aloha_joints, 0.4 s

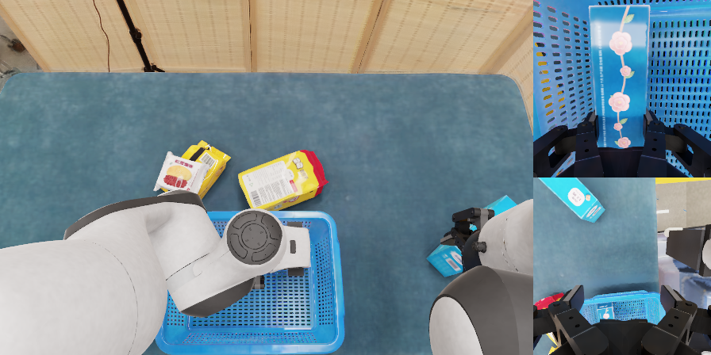R joints 0 -41 0 -154 0 114 46, 332 -248 318, 1 1 -100, -100 1 -1, 85. L joints -10 10 -17 -152 28 166 -15, 379 30 66, 12 2 -99, -99 -11 -12, 42. Camera 230 0 860, 38 4 -93, 10 -99 0
[-0.176, 0.167, -0.298, -2.654, 0.482, 2.890, -0.256, 0.49, 0.008, -0.712, -0.008, -2.685, -0.004, 1.984, 0.802, 1.00]

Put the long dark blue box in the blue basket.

[-0.208, 0.198, -0.256, -2.641, 0.554, 2.909, -0.317, 0.76, 0.008, -0.712, -0.008, -2.685, -0.004, 1.984, 0.802, 1.00]
